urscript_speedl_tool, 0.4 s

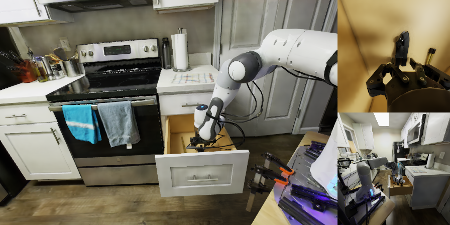R 163 739 903, 0 99 16, -100 -1 2, 58. Camera 321, -3 44 90, 100 7 0

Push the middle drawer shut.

speedl(in_tool([0.000, 0.000, -0.001, 0.00, 0.00, 0.00]), a=5)
rq_move(75)
